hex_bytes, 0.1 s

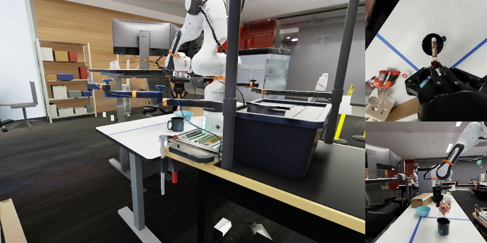R -27 232 1462, -1 100 -7, -100 0 4, 18. Camera 430, 0 25 97, 100 0 0

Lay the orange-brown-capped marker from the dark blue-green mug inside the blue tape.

7FE8248088008147F9FED
